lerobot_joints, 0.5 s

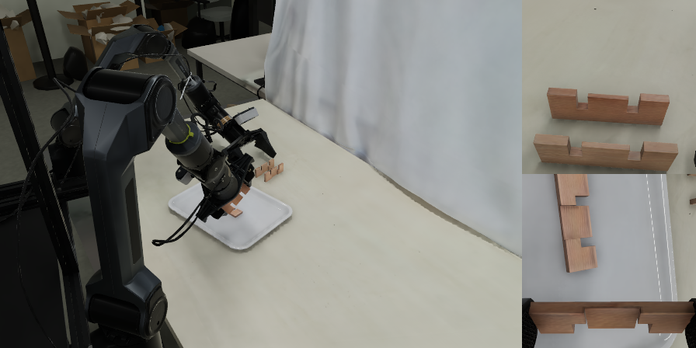R joints 45 100 -43 21 -2 -84, 283 -25 89, 45 43 -78, 80 18 57, 74. L joints 9 135 -69 90 -58 -36, 447 163 36, 35 -81 -47, -91 -40 1, 88. Camera -21 -738 656, 39 74 -55, 89 -46 0
{"right_j1.pos": 45.3, "right_j2.pos": 99.7, "right_j3.pos": -42.9, "right_j4.pos": 20.6, "right_j5.pos": -1.6, "right_j6.pos": -84.4, "right_grip.pos": 74, "left_j1.pos": 8.7, "left_j2.pos": 135.2, "left_j3.pos": -69.2, "left_j4.pos": 89.9, "left_j5.pos": -58.3, "left_j6.pos": -35.9, "left_grip.pos": 88}

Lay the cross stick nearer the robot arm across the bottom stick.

{"right_j1.pos": 45.3, "right_j2.pos": 99.7, "right_j3.pos": -42.9, "right_j4.pos": 20.6, "right_j5.pos": -1.6, "right_j6.pos": -84.4, "right_grip.pos": 34, "left_j1.pos": 7.8, "left_j2.pos": 138.2, "left_j3.pos": -70.3, "left_j4.pos": 87.5, "left_j5.pos": -57.9, "left_j6.pos": -33.3, "left_grip.pos": 89}
